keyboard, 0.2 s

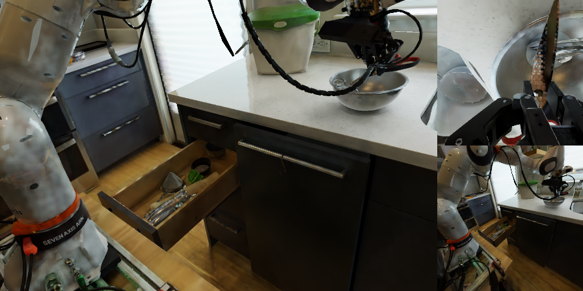R 371 276 745, 32 93 21, -51 -2 86, 23. Camera 399, -7 52 85, 99 14 0

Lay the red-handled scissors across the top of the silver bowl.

> x23
